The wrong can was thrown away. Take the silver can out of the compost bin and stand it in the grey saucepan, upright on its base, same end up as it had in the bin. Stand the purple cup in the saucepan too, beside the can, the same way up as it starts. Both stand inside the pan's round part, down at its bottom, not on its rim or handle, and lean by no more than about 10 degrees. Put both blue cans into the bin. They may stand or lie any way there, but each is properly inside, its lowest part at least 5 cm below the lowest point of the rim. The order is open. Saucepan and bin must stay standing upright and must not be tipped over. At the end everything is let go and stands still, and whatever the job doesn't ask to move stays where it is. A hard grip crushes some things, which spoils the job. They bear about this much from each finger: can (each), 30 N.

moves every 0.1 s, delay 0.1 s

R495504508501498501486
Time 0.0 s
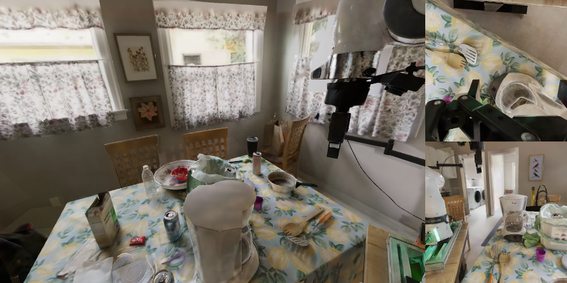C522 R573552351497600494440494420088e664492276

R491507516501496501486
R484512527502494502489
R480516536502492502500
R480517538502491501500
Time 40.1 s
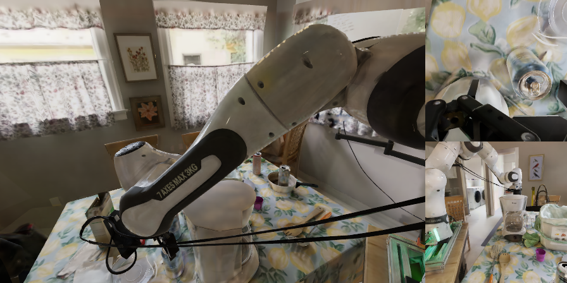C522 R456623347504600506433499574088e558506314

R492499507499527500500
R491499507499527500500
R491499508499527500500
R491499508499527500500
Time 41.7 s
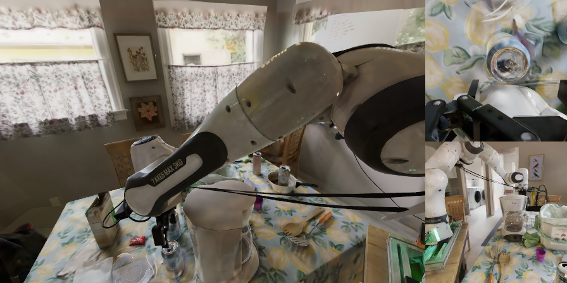C522 R457625360504600502504498600088e555510312

R488499496e492513489
R488498494
R488498493
R489498493
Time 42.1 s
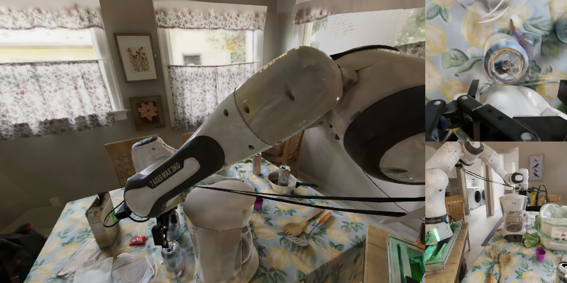C522 R457625360504600502507497600088e554512311

R490497496
R493498498
R496499500
hold
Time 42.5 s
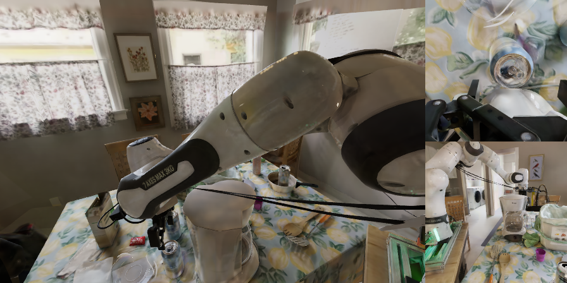C522 R454625358504600502506498600088e553513309

hold
hold
hold
hold
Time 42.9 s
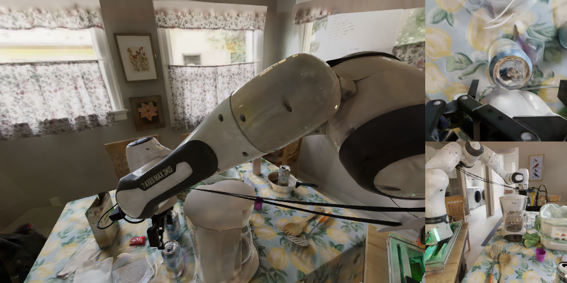C522 R454625359504600502505498600088e552515309

hold
R500507500
R499516500
R500527500
R500534500
R498530501e490518494
R496528502e491518493
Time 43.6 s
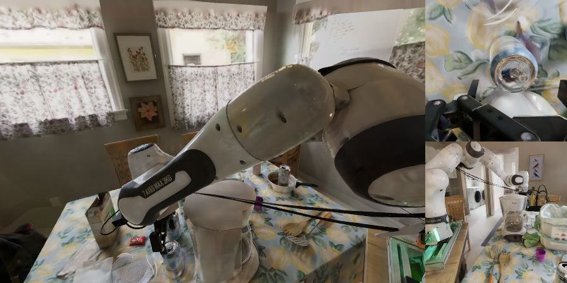C522 R456632358506600500506499600088e551517309

R495523503
R494519504502499502500
R494516504503499502500
R494513505503500502500
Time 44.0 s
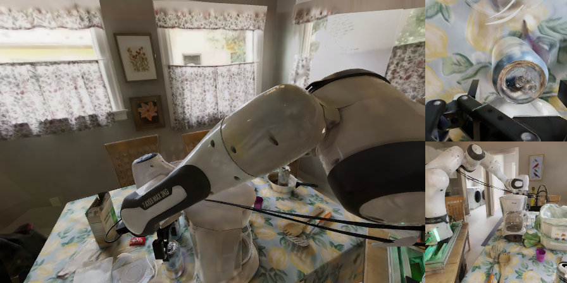C522 R456639358506600499505500600088e549521308

R495511504502500502500
R496511503502500502500e496510491
R496511503502500502500e496510490
R497511504503500502500
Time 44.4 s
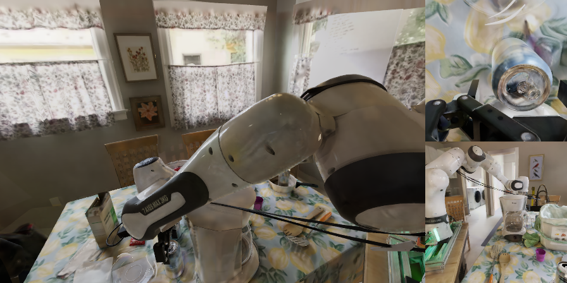C522 R456641358505600499506501600088e548523307

R497509503503500502500
R497506504503500502500
R496503505502500502500
R496502505
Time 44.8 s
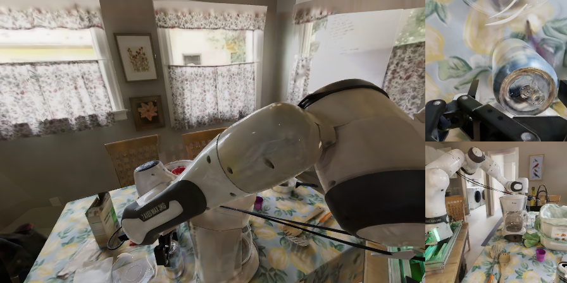C522 R457643358506600500505500600088e547525306

R496501505
R496501504
R497502504
R498502502
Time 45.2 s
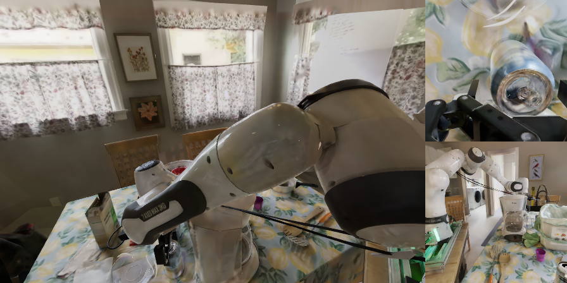C522 R456643358504600501505499600088e547525306

R500502501
hold
hold
hold
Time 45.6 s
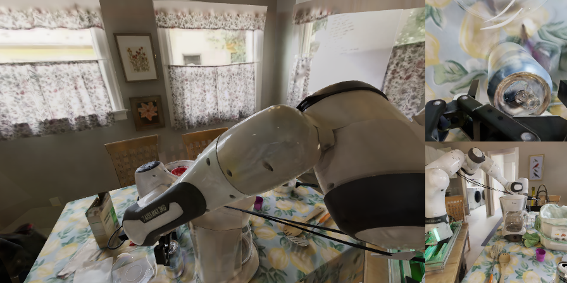C522 R456644359504600501505498600088e547525306

hold
R501499499500500500478
R501499499500500500478
R501499499500500500481
R501499500500500500491
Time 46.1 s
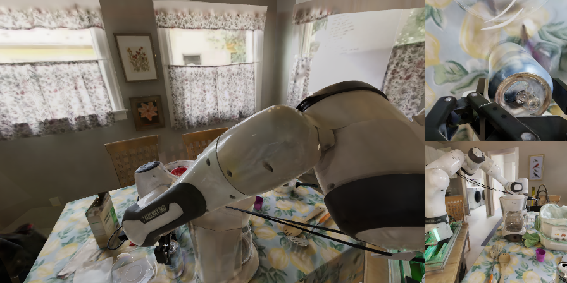C522 R455644359504600501505498600071e547525306

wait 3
R502490501
R502482502
R503470504
R504460504
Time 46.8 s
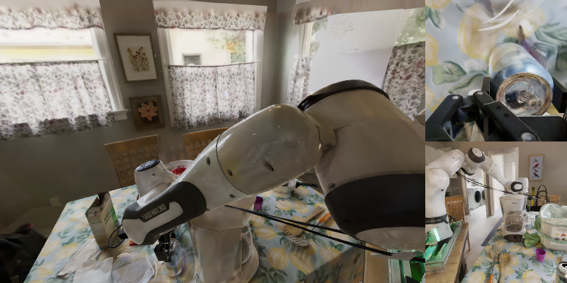C522 R455642360503600502505497600066e548524305

R506452505
R509448506498499497500
R511445511498498496500e512476502
R511443516499497496500e511479505
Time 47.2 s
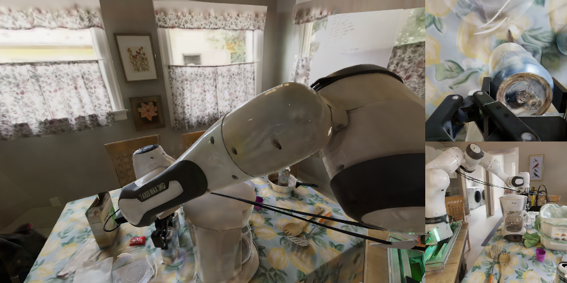C522 R454628364501600502505498600066e550519306

R510444521499496496500
R508447524499495496500
R506463518499496496500
R505478511499498496500
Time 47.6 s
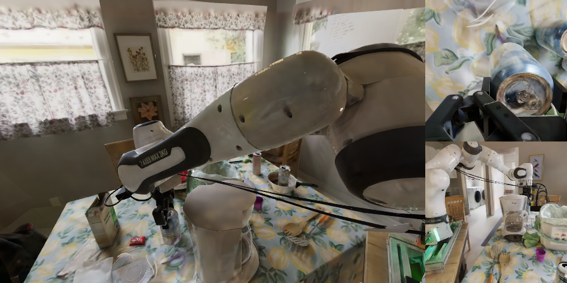C522 R455613370502600502502498600066e552514307

R505491505500499496500
R504497502500499496500
R504497500500499496500
R504497500500499496500
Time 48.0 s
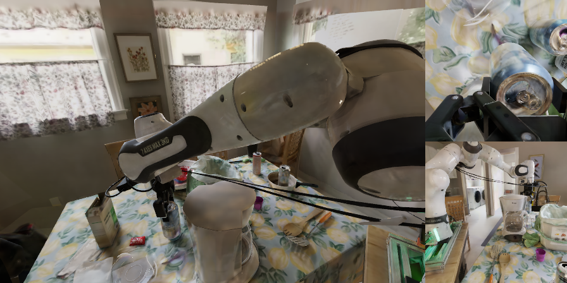C522 R456611371502600501502499600066e553513309

R502497501
hold
hold
hold
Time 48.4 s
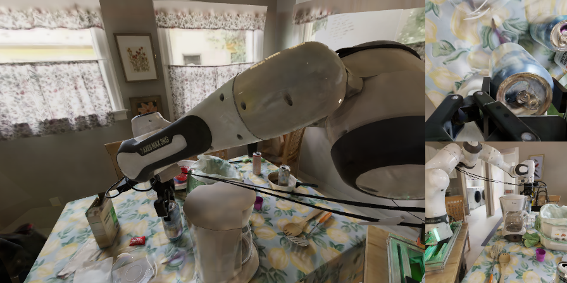C522 R457610371505600501500499600066e553514309

hold
R499501499
R499501498
hold
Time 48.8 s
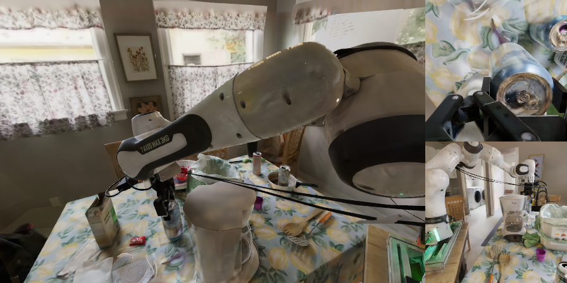C522 R456610371505600501501499600066e553514310

hold
hold
hold
R502491509501498500500
R504480518
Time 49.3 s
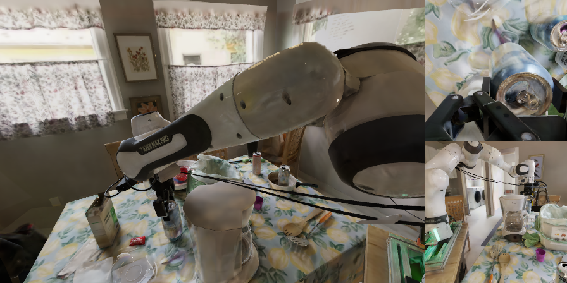C522 R456610371505600501501499600066e553514311

R508465531500496500500
R513452541499494500500
R518444547498492501500
R521440548498491501500
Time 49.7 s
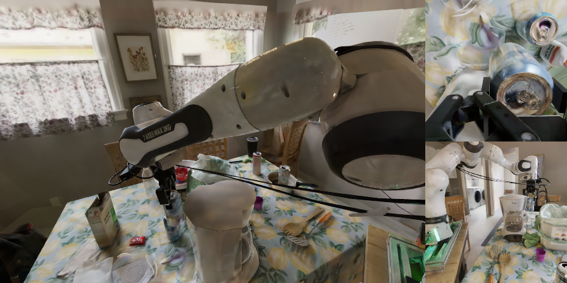C522 R459600382506600503499497600066e554512315

R524441547498490501500
R525443545498490501500
R527447545498490501500
R528451546498490501500
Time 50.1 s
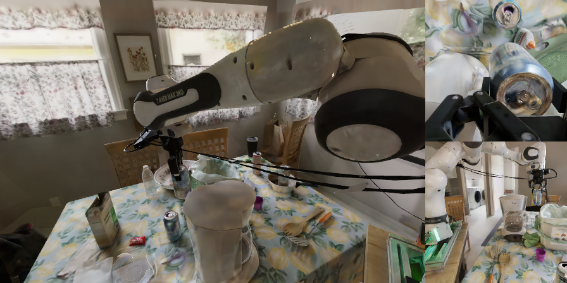C522 R466583398505600503492498600066e557509323

R527460543498490500500
R526467539498490500500
R523474535499490500500
R524482533499490500500
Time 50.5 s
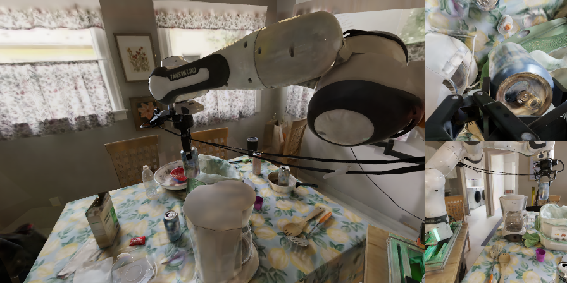C522 R474572412505600502486499599066e560508330

R525487533499490500500
R526491533499490500500
R527499534499490500500
R528506533499490500500
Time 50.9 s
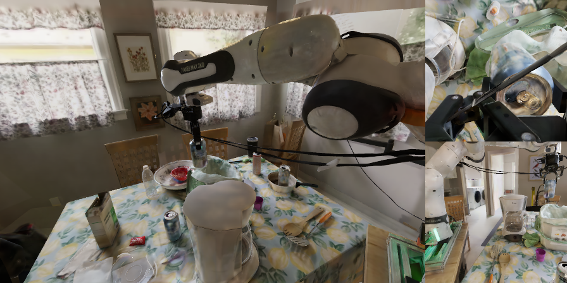C522 R482569423506600502480499598066e562508336

R526511531499490500500
R523517526499491500500
R518520522499492501500e506499510
R513521517499493501500e505498507
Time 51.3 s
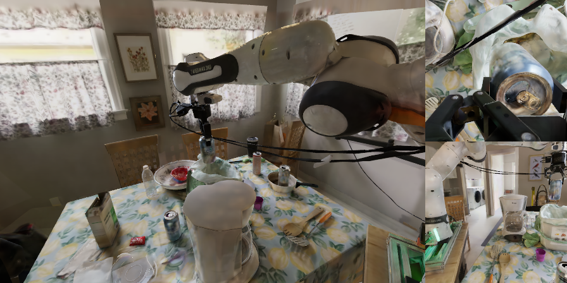C522 R491572432507600501475500597066e564509340

R509519514500493502500
R505514510500494502500
R503512508500494502500
R502511506500494502500
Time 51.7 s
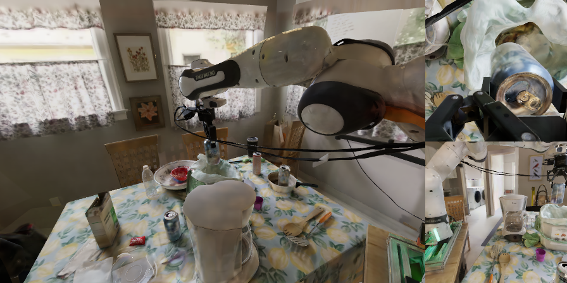C522 R494576436508600501473501596066e565509342

R502512507500495503500
R502512507501495503500
R502512507501495503500
R502512506500495502500
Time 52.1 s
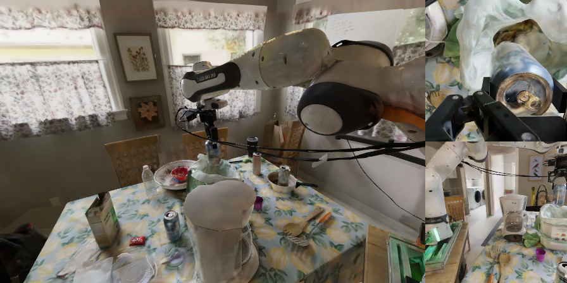C522 R495578438507600501471501596066e565510343

R501510504500495502500
R499508503500496502500
R498506502500496503500
R497505502500496503500
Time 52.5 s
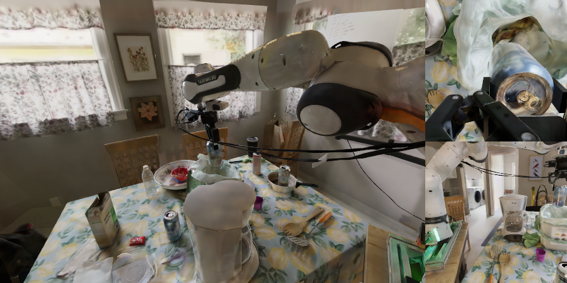C522 R496579439508600501471501596066e565510343

R497504501500496503500
R497504501500496503500
R498504500500497502500
R499503499
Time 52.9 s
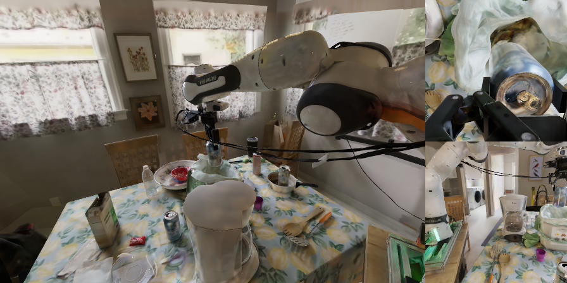C522 R495580440507600502468500595066e565510343

R499501498
R499499497
R499497497
R499497497
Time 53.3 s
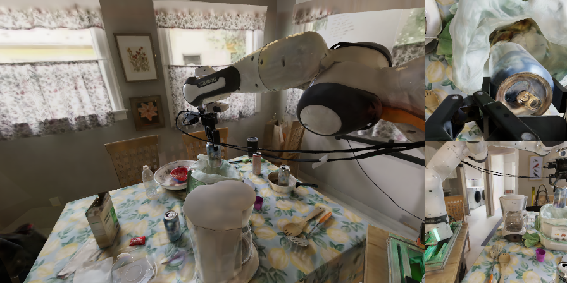C522 R495581440506600502467500594066e565510343

R499498497
R499499497
R500500498
hold
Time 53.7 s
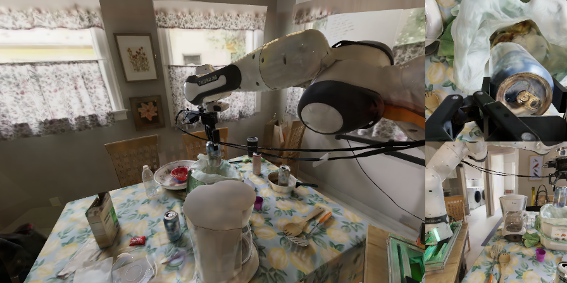C522 R495580439505600501467500594066e565509343

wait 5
R503507507
R506514513500498500500
R508525522501497501500
R509534529501496501500
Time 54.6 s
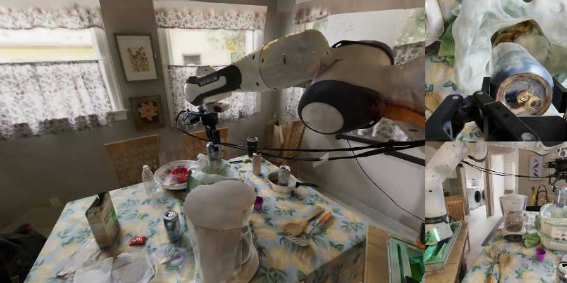C522 R496582440505600501466501594066e565510344

R505542531501496501500
R500546531501496501500
R495548528501496501500
R491547526502496500500
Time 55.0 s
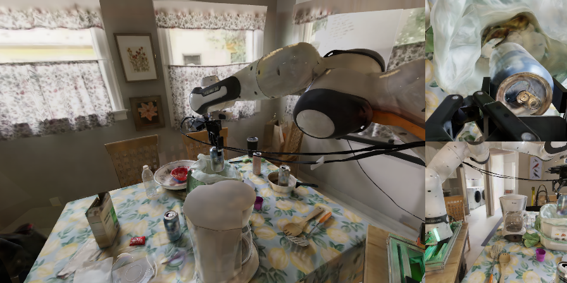C522 R499594447503600501463500593066e564514347

R489542523502497500500
R488538522502497500500
R489534520
R490531519
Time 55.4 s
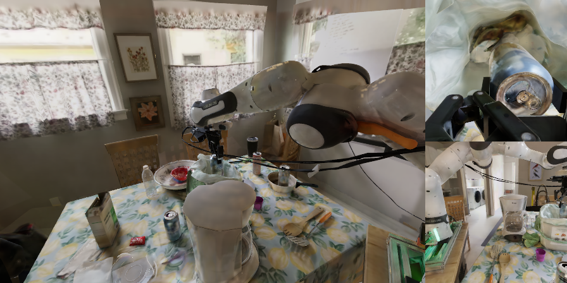C522 R498604450503600502462500592066e563520350

R492528517
R492527516
R492525515
R493525515
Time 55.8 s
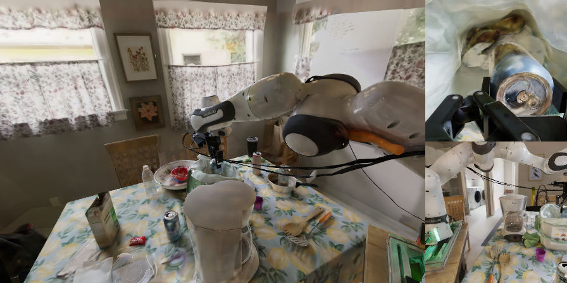C522 R496612452503600502461499592066e562525353

R493524514
R494523513
R494518512
R494516511
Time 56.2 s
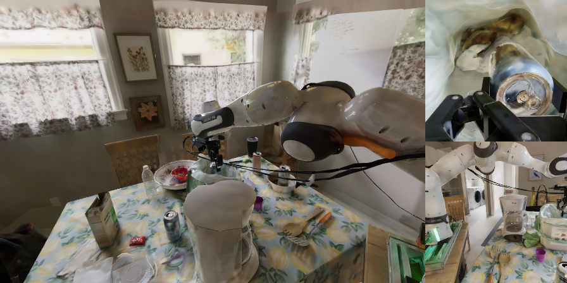C522 R496617454504600502461499592066e561529355

R494515511
R494515511
R494513510
R495514509
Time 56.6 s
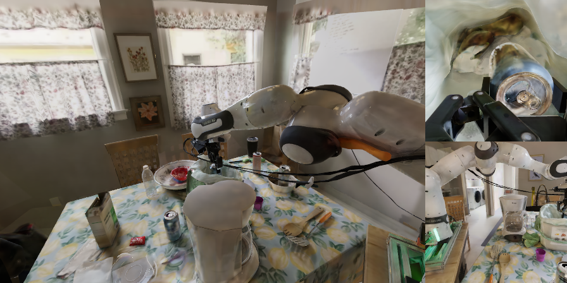C522 R496620455504600502461499592066e561531356

R496515508
R496514508
R496512508
R496510507
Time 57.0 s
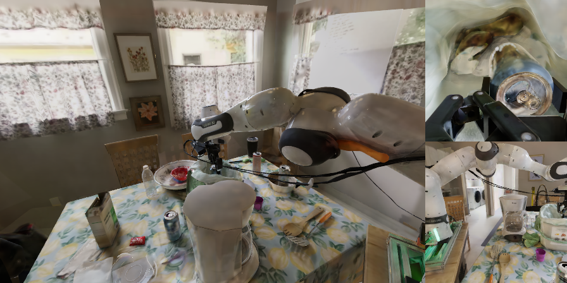C522 R496622455504600503461499592066e561532356

R496508507
R496507507
R496507507
R496506507
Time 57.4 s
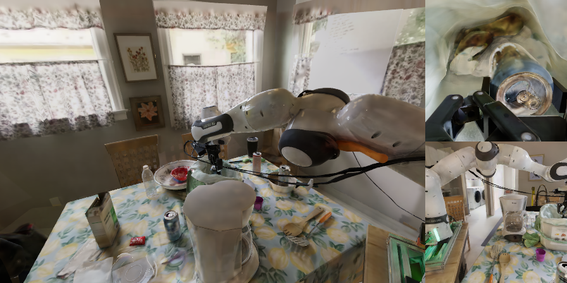C522 R496623455504600502461499592066e561533356

R495503506
R495500503
R496498501
R498498499
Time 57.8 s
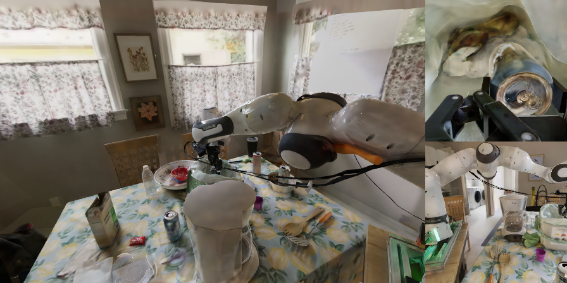C522 R495624457503600504460498592066e561536358

R500498497
R502499497
R502499497
R502499497
R502499497
R502499498
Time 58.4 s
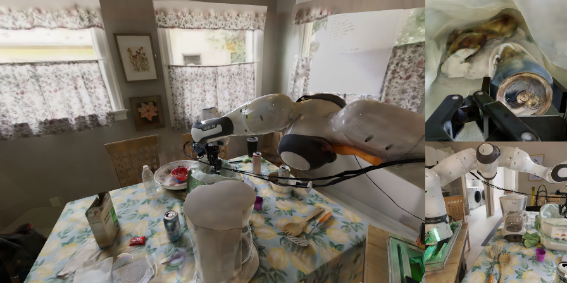C522 R494624457503600504460498591066e561536358

R502499498
R502498499
R501498499
R501498499
R501498499
R501498499
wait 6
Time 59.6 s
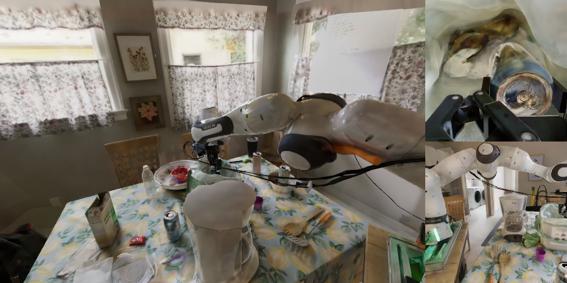C522 R494624457503600503460499592066e561536358

R501500500500500500510
R501500500500500500510
R501500500500500500508
hold
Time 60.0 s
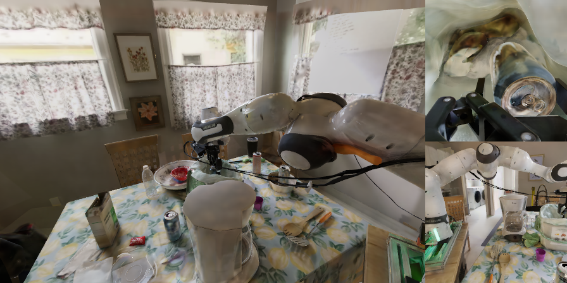C522 R495624457503600503460499592076e561536358

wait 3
R499496500
R499491500
R499487500
R499484499
